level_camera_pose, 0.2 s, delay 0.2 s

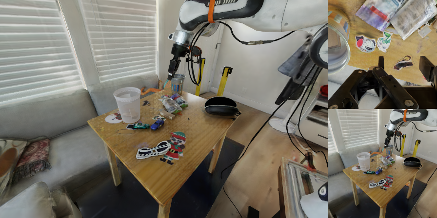R 41 224 693, -25 97 -3, -29 -11 -95, 57. Camera 376, 0 52 85, 100 -1 0
R510556423475597497471489405057

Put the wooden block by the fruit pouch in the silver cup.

R507560411491599496455492411057
